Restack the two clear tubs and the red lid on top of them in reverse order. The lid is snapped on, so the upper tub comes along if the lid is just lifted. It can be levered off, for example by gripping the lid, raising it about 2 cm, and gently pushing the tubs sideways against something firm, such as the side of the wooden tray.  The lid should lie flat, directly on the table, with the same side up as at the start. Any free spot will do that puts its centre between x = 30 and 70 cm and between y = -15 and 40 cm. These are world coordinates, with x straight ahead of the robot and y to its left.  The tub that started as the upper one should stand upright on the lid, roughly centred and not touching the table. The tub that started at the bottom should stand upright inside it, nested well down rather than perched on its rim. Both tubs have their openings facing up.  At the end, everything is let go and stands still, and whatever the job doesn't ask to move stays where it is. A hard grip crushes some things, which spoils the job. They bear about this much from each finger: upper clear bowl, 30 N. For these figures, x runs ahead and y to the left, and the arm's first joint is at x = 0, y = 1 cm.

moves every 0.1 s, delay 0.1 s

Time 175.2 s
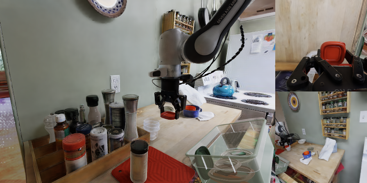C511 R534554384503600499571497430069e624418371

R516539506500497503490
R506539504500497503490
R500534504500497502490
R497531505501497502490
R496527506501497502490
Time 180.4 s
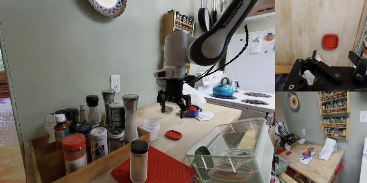C511 R536553387501600502572501430089e627417370

R467500492497498500500
R465508493497498500500
R463511493497499499500
R464512493
R468511494
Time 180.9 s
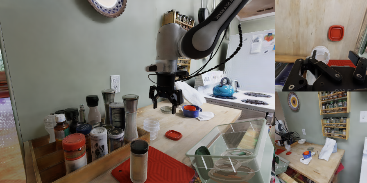C511 R525549385499600501573501431089e624418371

R477510496
R481509496
R484508497
R484507497
R484507496
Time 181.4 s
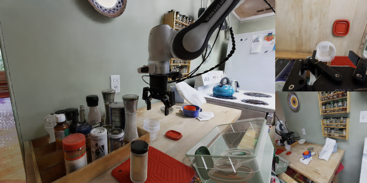C511 R519550384500600500573500431089e618420373

R484507496
R485508496
R486508497
R489508497
R492507498
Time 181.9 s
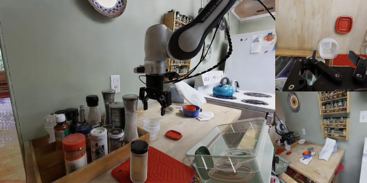C511 R515550384500600500573500431089e615422374

R494507498
R495507498
R496507498
R496507498
R496506498
R496505499
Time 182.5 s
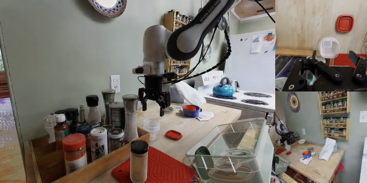C511 R514551383501600500573500432089e614422375

R497502500
R499501502
R500499502
hold
hold
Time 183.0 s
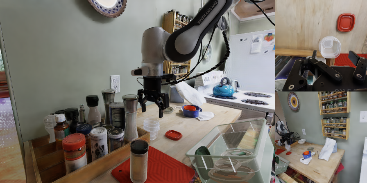C511 R513553383501600499573499431089e612423375

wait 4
R501504500
R501508500
R501511500
R500514500
R500516500
R500516500
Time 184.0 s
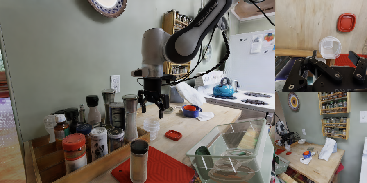C511 R513554383501600500573499432089e612423376

R500516500
R500514500
R500511500
R501508500
R501506501
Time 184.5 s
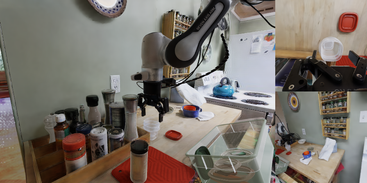C511 R513557383501600499573499432089e610425376

R501505501
R501505501
R501505501
R501505501
R500503501
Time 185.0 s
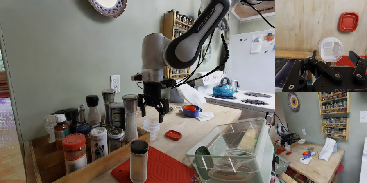C511 R513558383501600499573499432089e610425377

hold
hold
hold
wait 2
R500499499500500500474
R500499499500500500474
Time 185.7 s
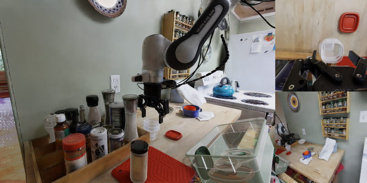C511 R513559383500600500573499432087e609425377

R500499500500500500478
R500499500500500500488
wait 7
R500490500
R500481500
R500469500
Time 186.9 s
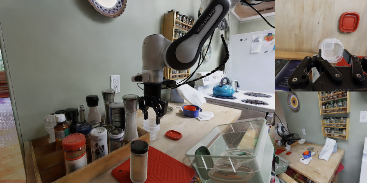C511 R513558383500600500573500432063e610425376

R502459499
R507454498
R510451497
R523462497
R534473498497498498500
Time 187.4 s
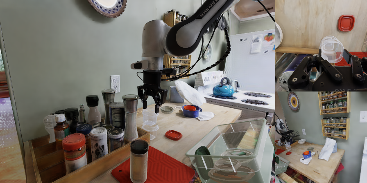C511 R512545385499600502572502431063e616421374

R547486500497497498500
R556495502498497498500
R560499504498497498500
R559504504498497499500
R555507504498496500500
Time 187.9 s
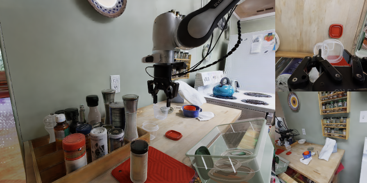C511 R526541386501600501573500431063e627417370

R540506502498497501500
R527514501499497502500
R517519500499497502500
R511523499498497502500
R509523500498497501500
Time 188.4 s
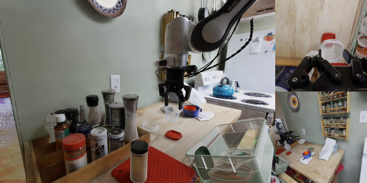C511 R537545387501600501574500433063e635415367

R505521500498498501500
R503518501
R501516501
R500515501
R500515501
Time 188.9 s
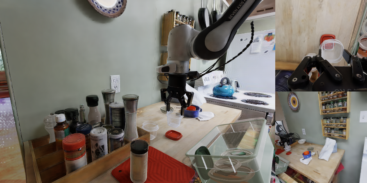C511 R539550386500600501574500433063e633416368

R500515501
R501513501
R501510502
R501507502
R501505502
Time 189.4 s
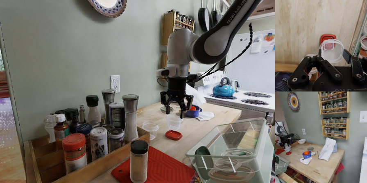C511 R539554386500600500574500433063e631416369

R501504502
R501504502
R500503501
hold
hold
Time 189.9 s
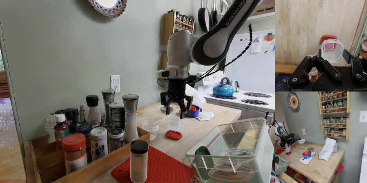C511 R539555387500600500575500434063e630416369

R499500498
hold
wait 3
R500503500
R500506499
R500509499
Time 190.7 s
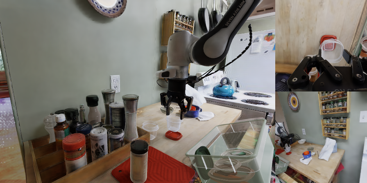C511 R539555387500600500575500434063e629416369

R501511499
R501512499
R502512499
R502510500
R502507500
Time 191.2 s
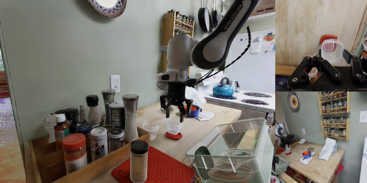C511 R539558386500600499575500434063e627417370

R501504501
R501502501
hold
hold
hold
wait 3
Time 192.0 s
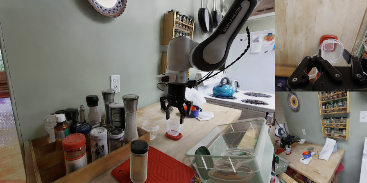C511 R539560386500600499576499434063e626417371

hold
R501500500500500500526
R500500500500500500526
R500500500500500500523
R500500500500500500512
